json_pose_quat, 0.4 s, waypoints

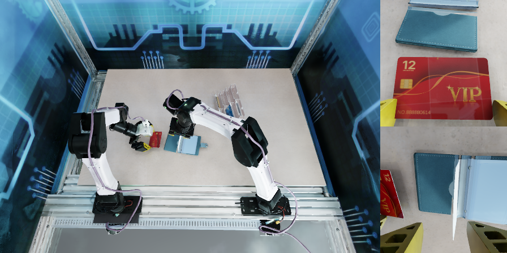R 290 59 91, 5 23 -97, -13 -96 -24, 40. L 300 199 27, -5 -70 -71, -100 8 -1, 84. Camera -159 -6 953, 50 1 -87, 1 -100 -1
{"right": {"position": [0.290, 0.059, 0.091], "rotation": [0.119, -0.990, 0.067, -0.019], "gripper": 0.040}, "left": {"position": [0.300, 0.199, 0.027], "rotation": [0.279, 0.627, -0.679, 0.261], "gripper": 0.084}}

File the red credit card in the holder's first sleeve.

{"right": {"position": [0.282, 0.057, 0.054], "rotation": [0.084, -0.994, 0.073, -0.004]}, "left": {"rotation": [0.279, 0.627, -0.679, 0.262], "gripper": 0.074}}
